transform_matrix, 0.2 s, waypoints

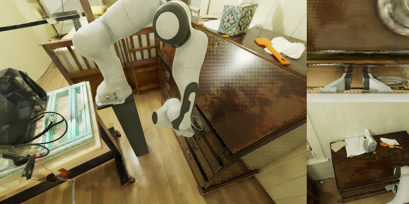R 377 -229 -169, 81 1 -58, -1 -100 -3, 20. Camera 69 -627 528, 14 68 -72, 95 -29 -9
matrix: 0.580 -0.010 0.815 0.377 -0.031 -0.999 0.010 -0.229 0.814 -0.031 -0.580 -0.169; gripper: 0.020

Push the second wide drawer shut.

matrix: 0.574 -0.027 0.818 0.388 -0.020 -1.000 -0.019 -0.236 0.819 -0.006 -0.574 -0.173
